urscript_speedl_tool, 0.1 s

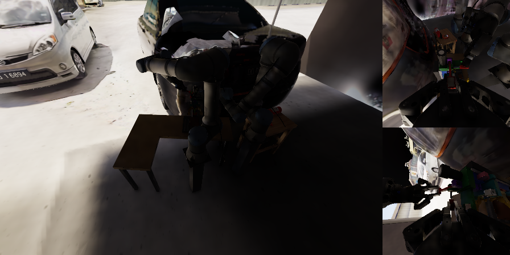R 9 605 935, -75 40 53, 47 88 -1, 13. L -51 578 995, 71 70 -2, -4 2 -100, 23. Camera 1448, 0 71 70, 100 0 0

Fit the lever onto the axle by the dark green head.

speedl(in_tool([0.010, 0.000, 0.006, 0.00, 0.00, 0.00]), a=5) # right
rq_move(255) # right
speedl(in_tool([0.000, 0.000, 0.000, 0.00, 0.00, 0.00]), a=5) # left
rq_move(254) # left
